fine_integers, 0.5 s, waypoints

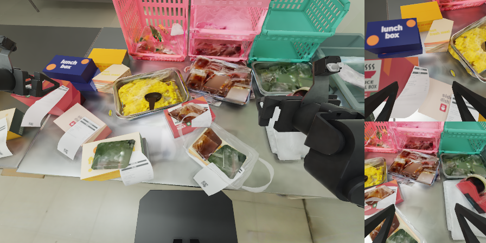R 438 -214 258, 82 1 -58, 2 -100 1, 96. L 557 471 199, 64 -18 -75, -26 -97 0, 85. Base. Camera 218 23 549, 49 0 -87, 1 -100 0
43810,-21375,25761,27873,362,14473,9619,55743,47084,19851,28267,-3707,10678,8521,0,0,0

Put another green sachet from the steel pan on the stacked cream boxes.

44907,-34818,26058,24100,-7184,13430,9706,55753,47057,19835,28179,-3824,10830,8704,-1,0,-17
